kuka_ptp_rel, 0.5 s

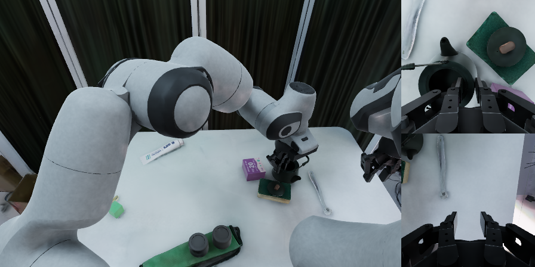R joints -29 -22 -5 -158 -2 137 -80, 309 -456 192, 0 0 -100, 5 -100 0, 35. L joints -30 40 -19 -98 18 136 49, 452 -246 61, 0 0 -100, -46 89 0, 19. Camera -152 0 781, 73 4 -68, 2 -100 -3

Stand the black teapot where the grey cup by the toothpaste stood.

R: PTP_REL {A1 0.00, A2 0.00, A3 0.08, A4 0.00, A5 0.00, A6 0.00, A7 0.03}
R: GRIP(35.4)
L: PTP_REL {A1 -0.06, A2 0.21, A3 -0.01, A4 0.39, A5 0.04, A6 -0.03, A7 -0.05}
L: GRIP(58.1)
